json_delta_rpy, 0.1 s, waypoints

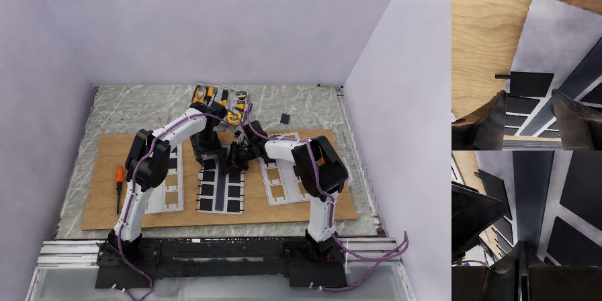R 292 -7 32, 3 74 -67, -2 -67 -74, 0. L 329 49 41, 0 1 -100, 26 -96 -1, 51. Camera -164 10 964, 50 -2 -86, -1 -100 2

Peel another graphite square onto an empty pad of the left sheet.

{"right": {"position": {"x": 0.4, "y": -5.3, "z": -7.6}, "rotation": {"roll": -2.0, "pitch": 0.0, "yaw": -0.6}}, "left": {"position": {"x": -0.8, "y": -6.4, "z": 1.9}, "rotation": {"roll": -1.0, "pitch": -0.7, "yaw": -6.0}}}
